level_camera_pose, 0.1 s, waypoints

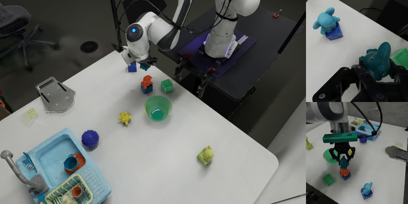R -37 794 779, 9 91 41, 97 1 -23, 46. Camera 989, 0 83 56, 100 0 0
R491698445509591541597501477046

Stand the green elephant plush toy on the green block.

R506698442513591540595500468006
